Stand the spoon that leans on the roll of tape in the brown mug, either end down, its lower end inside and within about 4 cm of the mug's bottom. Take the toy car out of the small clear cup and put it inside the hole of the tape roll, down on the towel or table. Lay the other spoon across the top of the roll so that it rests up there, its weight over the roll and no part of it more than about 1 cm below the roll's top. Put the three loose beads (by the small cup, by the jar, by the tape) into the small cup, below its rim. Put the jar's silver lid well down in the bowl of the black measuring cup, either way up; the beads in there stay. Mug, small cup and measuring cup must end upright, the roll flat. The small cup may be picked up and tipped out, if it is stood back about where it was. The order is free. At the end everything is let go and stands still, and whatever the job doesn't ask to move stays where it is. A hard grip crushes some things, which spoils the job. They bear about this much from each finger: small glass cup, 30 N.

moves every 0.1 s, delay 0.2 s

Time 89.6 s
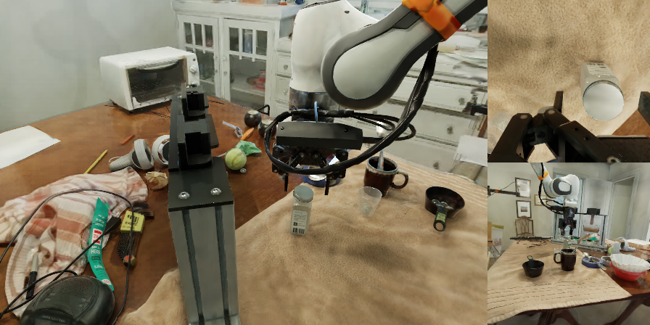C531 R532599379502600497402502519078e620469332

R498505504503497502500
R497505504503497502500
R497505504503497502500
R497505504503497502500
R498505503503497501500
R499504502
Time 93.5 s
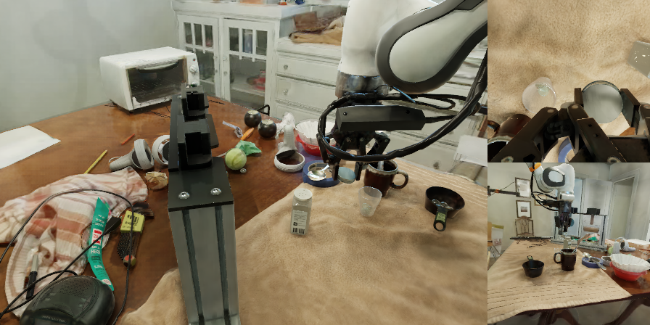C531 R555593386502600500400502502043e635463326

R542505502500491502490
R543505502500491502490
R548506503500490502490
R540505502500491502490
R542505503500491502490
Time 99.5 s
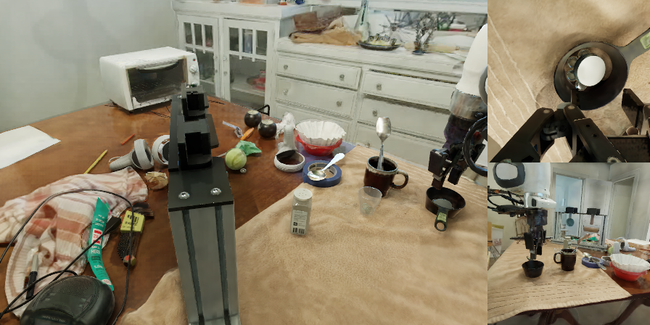C531 R617604399498600499407498463050e654460322

R506482504499501497519
R508494500499501496510
R508499498499501495500
R508499499499501496500
R508499499499501496500
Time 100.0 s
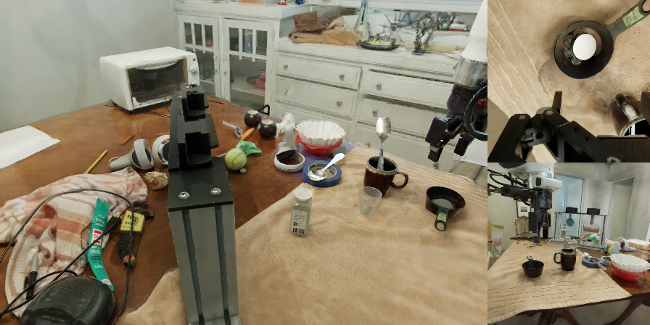C531 R615593403496600501407497463080e661460314

R506498500499501497500
R504498501
R502498501
hold
hold
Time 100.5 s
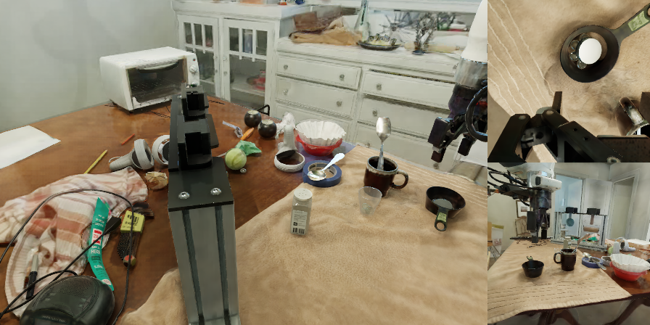C531 R617592402499600500407499464080e661460314

hold
hold
hold
hold
hold
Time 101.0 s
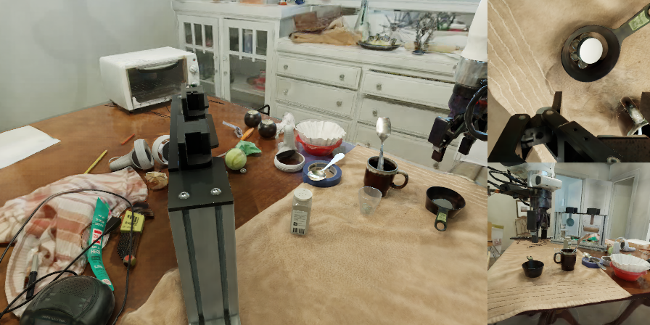C531 R618592403500600500407500464080e661460314

hold
hold
hold
hold
hold
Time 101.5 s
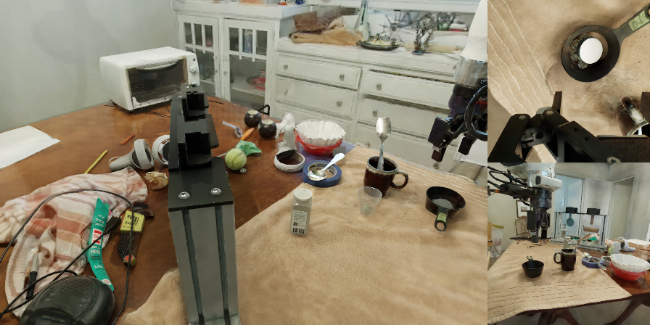C531 R618592403500600500407500464080e661460314

hold
hold
hold
hold
hold
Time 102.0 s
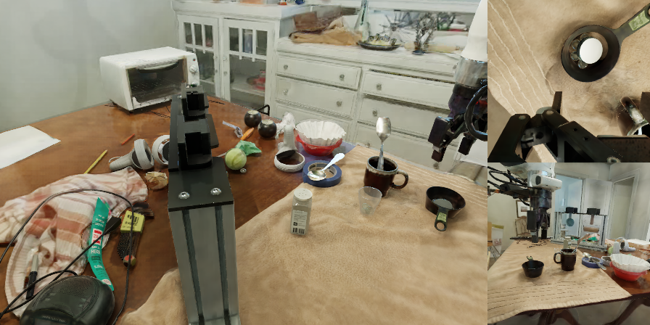C531 R618592403500600500407500464080e661460314

done
